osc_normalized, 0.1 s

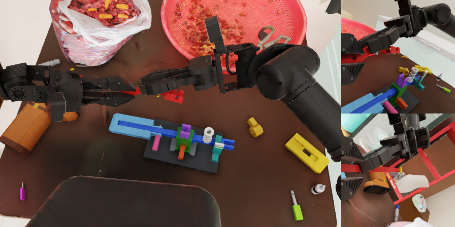R 453 52 213, -14 95 -28, 85 -3 -52, 31. L 437 93 201, 31 -86 -40, -51 20 -83, 16. Camera 73 -45 819, 45 4 -89, 9 -100 0

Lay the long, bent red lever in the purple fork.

[0.000, 0.001, 0.002, -0.001, 0.012, -0.001, 0.99, 0.000, 0.000, 0.000, 0.000, 0.000, 0.000, 0.99]
